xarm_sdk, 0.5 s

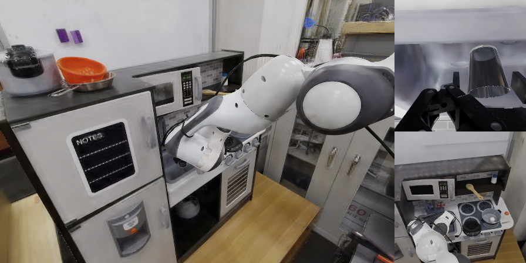R 824 21 45, 66 0 -75, 1 100 1, 67. Camera 228 446 586, 66 -57 -49, -67 -74 -3
arm.set_servo_cartesian([824.4, 21.2, 45.2, 179.6, 41.6, 179.1])
arm.set_gripper_position(642)

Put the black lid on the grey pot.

arm.set_servo_cartesian([809.6, 20.7, 82.3, 179.6, 41.6, 179.2])
arm.set_gripper_position(637)
